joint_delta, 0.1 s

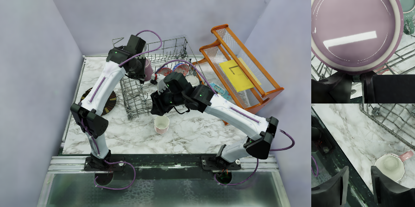R joints 55 84 85 -43 -10 14, 190 40 269, 26 71 -66, 76 -57 -31, 36. L joints -28 104 119 -71 -2 -22, 362 104 276, 50 -21 -84, -15 -98 16, 14. Camera -166 47 948, 49 -1 -87, -1 -100 1

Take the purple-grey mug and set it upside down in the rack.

R553607572309585410501 L474561562475361601486
